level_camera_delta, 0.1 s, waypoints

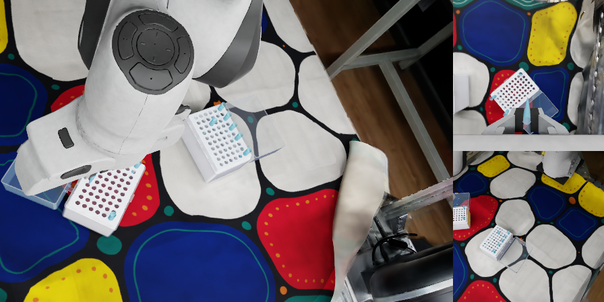R 73 600 248, 0 100 2, -86 1 -50, 8. Camera 761, 36 83 42, 92 -40 0

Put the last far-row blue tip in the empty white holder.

R494527481498498501495
